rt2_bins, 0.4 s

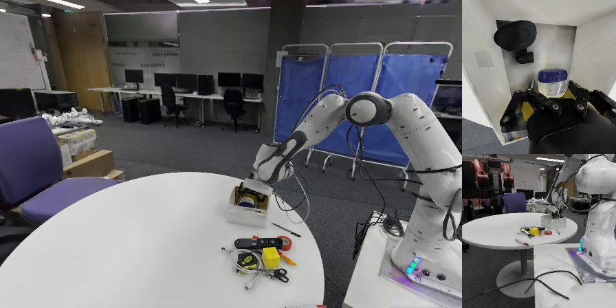R 672 71 30, 23 12 -97, 86 44 26, 83. Camera 147 882 681, 58 -73 -37, -77 -63 4

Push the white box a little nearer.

0 128 128 128 128 128 128 16
